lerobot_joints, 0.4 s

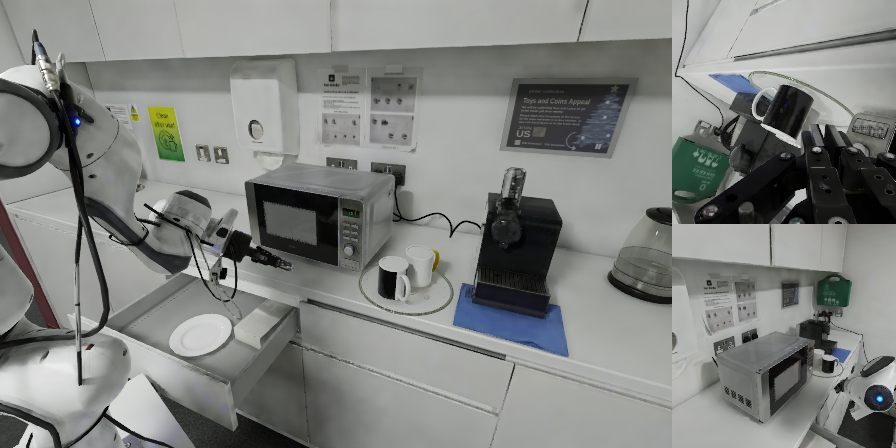R joints 38 -10 -12 -149 -85 122 104, 500 51 120, 63 -62 -47, 46 78 -42, 8. Camera 38 -539 580, 67 61 -42, 67 -74 -1
{"j1.pos": 37.6, "j2.pos": -10.1, "j3.pos": -11.5, "j4.pos": -148.7, "j5.pos": -84.8, "j6.pos": 122.2, "j7.pos": 103.9, "grip.pos": 9}

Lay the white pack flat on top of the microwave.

{"j1.pos": 41.4, "j2.pos": -10.0, "j3.pos": -7.3, "j4.pos": -150.6, "j5.pos": -78.1, "j6.pos": 120.4, "j7.pos": 96.9, "grip.pos": 9}
